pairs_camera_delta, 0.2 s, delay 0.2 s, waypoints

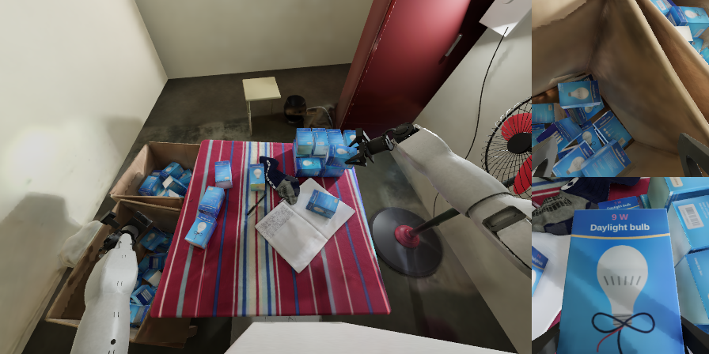R 344 -89 851, -69 27 67, 21 -82 54, 66. L -532 200 830, -34 -7 94, 66 -73 19, 89. Base. Head 0 57. Camera 830, 0 -54 -84

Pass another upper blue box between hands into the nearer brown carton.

R: position x=-40 y=+6 z=-28 rotation rx=+0.3 ry=-0.4 rz=+0.3 grip=-3 | L: position x=+10 y=-33 z=-50 rotation rx=+6.6 ry=-1.7 rz=+4.1 grip=+1 | base forward=+0 left=+0 turn_left=+0.0
